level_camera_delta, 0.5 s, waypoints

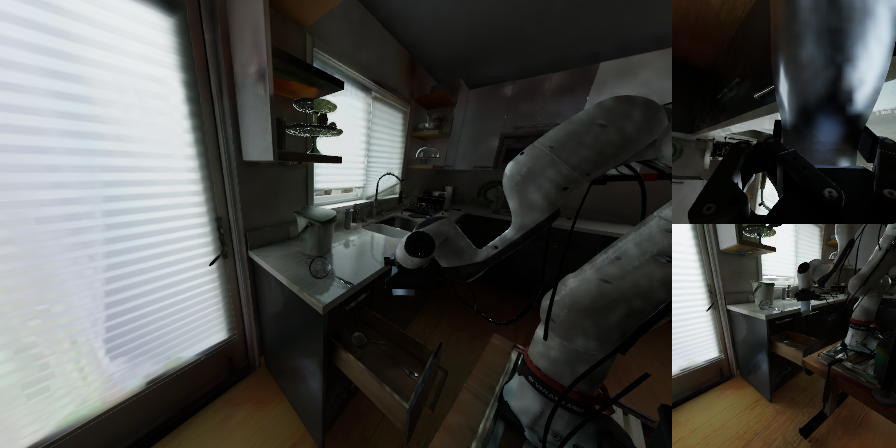R 278 375 697, 20 59 79, -98 11 17, 70. Camera 469, 1 29 96, 100 -3 0

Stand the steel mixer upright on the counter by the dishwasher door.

R475437697555510494460
